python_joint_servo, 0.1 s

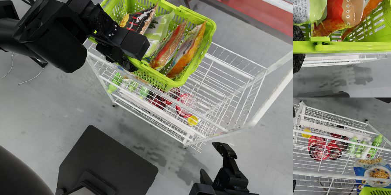R joints -43 -103 88 -124 6 -4 10, 289 -330 98, 41 42 -81, 83 19 52, 97. L joints -52 29 -67 -125 -37 80 -86, 408 8 179, 19 -33 -92, -98 4 -21, 7. Camera 191 -163 749, 24 15 -96, 52 -85 0
right.servo_j([-0.742, -1.805, 1.533, -2.172, 0.097, -0.070, 0.167])
right.gripper.move(0.097)
left.servo_j([-0.901, 0.515, -1.177, -2.184, -0.640, 1.402, -1.493])
left.gripper.move(0.007)

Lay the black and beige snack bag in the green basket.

left.servo_j([-0.893, 0.503, -1.153, -2.157, -0.631, 1.383, -1.475])
left.gripper.move(0.000)
